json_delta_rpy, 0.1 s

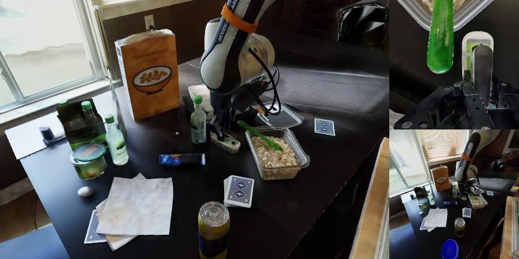R 510 -38 42, -6 0 -100, 1 100 0, 19. Camera 203 503 538, 49 -63 -61, -80 -60 -3

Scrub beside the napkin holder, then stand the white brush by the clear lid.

{"arm": {"position": {"x": -1.3, "y": 10.6, "z": -0.2}, "grip": 0.00}}
